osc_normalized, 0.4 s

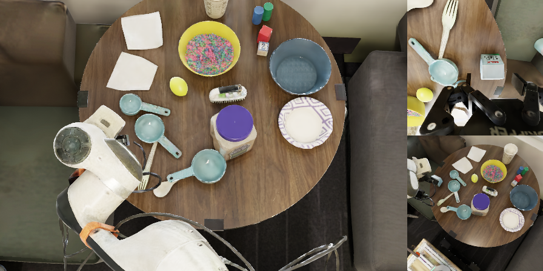R 462 384 110, 29 6 -95, -20 98 1, 77. Camera 147 117 1219, 30 1 -95, 4 -100 0

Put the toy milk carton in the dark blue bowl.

[0.006, 0.028, -0.033, 0.001, -0.014, 0.009, -0.73]
